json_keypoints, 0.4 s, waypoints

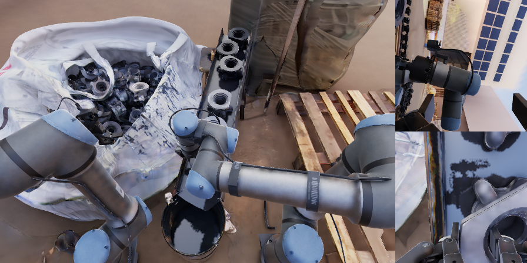R 325 7 410, 18 -6 -98, -27 -96 1, 35. L 348 269 621, 0 -98 21, 18 21 96, 88. Camera -123 -14 1148, 63 0 -78, -2 -100 -2
{"right": {"points": [303.0, 14.3, 527.9, 332.1, 33.5, 409.8, 317.4, -19.4, 410.3]}, "left": {"points": [348.1, 386.0, 595.3, 357.7, 279.8, 672.2, 337.8, 257.6, 568.8]}}

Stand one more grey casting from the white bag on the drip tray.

{"right": {"points": [303.2, 14.8, 528.0, 328.3, 19.7, 410.0, 321.5, -4.8, 410.3]}, "left": {"points": [348.1, 386.1, 595.0, 357.8, 280.0, 672.1, 337.8, 257.7, 568.7]}}
